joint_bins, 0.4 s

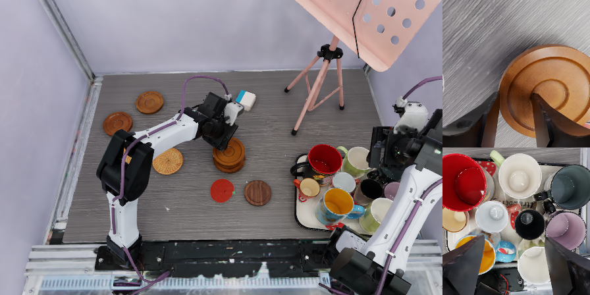R joints -36 58 76 -73 -19 -25, 193 -392 255, 63 -6 -77, -8 -100 1, 65. L joints -35 113 82 -28 5 4, 366 28 58, 36 -38 -85, -67 -74 5, 36. Camera -172 10 951, 50 2 -86, -1 -100 -2

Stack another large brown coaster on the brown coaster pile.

128 128 128 128 128 128 193 128 128 128 128 128 128 67
